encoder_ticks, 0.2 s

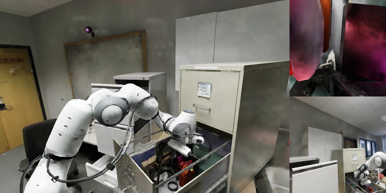R joints -39 29 8 -102 -4 131 -8, 560 -340 189, 1 2 -100, 36 93 2, 75. Camera -171 -547 806, 81 53 -24, 54 -84 -4
1604,2380,2140,887,2003,3539,1955,75

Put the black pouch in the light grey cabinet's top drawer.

1604,2378,2141,886,2005,3534,1954,35
